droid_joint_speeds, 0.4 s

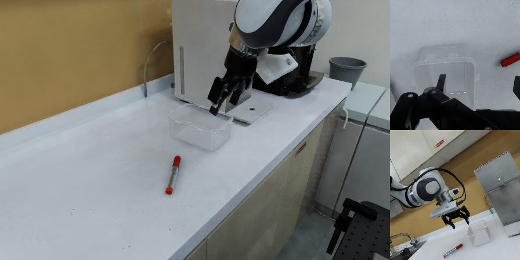R joints -3 -12 -5 -145 10 150 -18, 507 -62 151, 28 5 -96, -3 100 4, 85. Camera 139 464 467, 57 -64 -51, -75 -66 0

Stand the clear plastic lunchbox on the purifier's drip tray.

[0.28, 0.25, -0.37, 0.09, 1.46, 0.40, -1.49, 0.34]
